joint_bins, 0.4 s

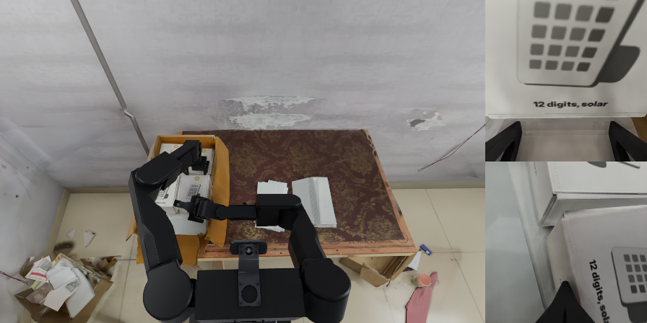R joints -58 -4 88 -88 -39 -13 65, 380 220 204, 38 46 -80, 92 -22 31, 0. L joints 86 -21 -115 53 116 24 -79, 553 212 197, -25 0 -97, -5 -100 1, 75. Camera -105 36 1309, 55 -3 -83, -2 -100 2

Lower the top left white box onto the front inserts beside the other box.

128 127 128 128 128 127 129 0 128 128 128 128 128 128 128 192
